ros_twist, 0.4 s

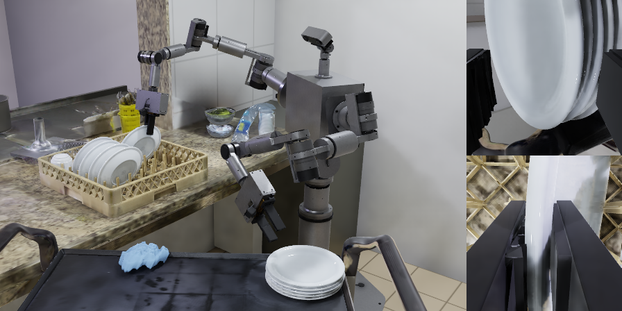R 556 -307 199, 20 16 -97, 51 -86 -4, 8. L 375 547 142, -19 82 -55, 12 -53 -84, 49. Camera 928 1741 844, -32 -88 -34, -94 34 0

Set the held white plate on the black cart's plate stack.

right_twist: {linear: {x: -0.072, y: 0.025, z: 0.322}, angular: {x: 0.69, y: -0.36, z: 0.18}}
right_gripper: {position: 0.000}
left_twist: {linear: {x: 0.000, y: 0.000, z: 0.000}, angular: {x: 0.00, y: 0.00, z: 0.00}}
left_gripper: {position: 0.050}
